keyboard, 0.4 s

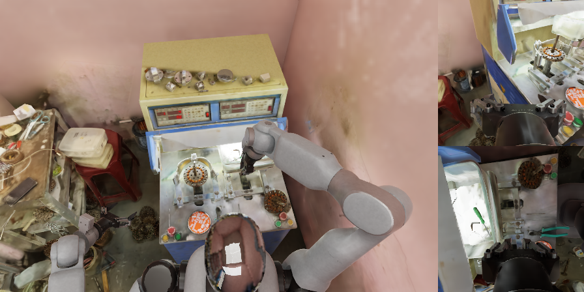R 88 929 498, -17 98 10, 4 11 -99, 28. L -402 1062 393, 34 60 72, 91 -2 -41, 101. Camera 1226, 0 83 56, 100 1 0

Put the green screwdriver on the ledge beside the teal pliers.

R> d12 r2 w44 k1 q11 l5 x1
